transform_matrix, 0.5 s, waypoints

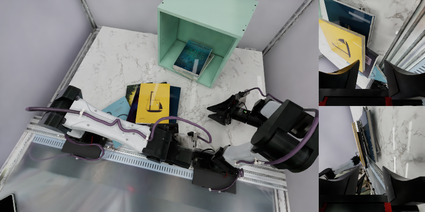R 210 -243 98, 37 85 -39, -17 -35 -92, 55. L 63 -37 113, 56 -9 -82, -81 -24 -53, 58. Camera -93 -68 717, 41 9 -91, 21 -98 0
right matrix: 0.915 -0.167 0.366 0.210 -0.402 -0.351 0.846 -0.243 -0.013 -0.921 -0.388 0.098; gripper: 0.055
left matrix: 0.149 -0.814 0.562 0.063 -0.967 -0.238 -0.089 -0.037 0.206 -0.530 -0.823 0.113; gripper: 0.058

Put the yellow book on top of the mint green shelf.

right matrix: 0.916 -0.166 0.366 0.210 -0.402 -0.350 0.846 -0.243 -0.012 -0.922 -0.387 0.099
left matrix: 0.046 -0.425 0.904 0.080 -0.993 -0.121 -0.006 -0.044 0.112 -0.897 -0.428 0.114; gripper: 0.060
